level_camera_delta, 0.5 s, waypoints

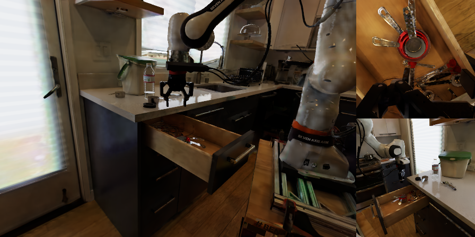R 5 184 716, 5 100 -6, -98 4 -21, 68. Camera 231, 2 32 95, 100 -7 0

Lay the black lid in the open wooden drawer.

R372465612508545505515
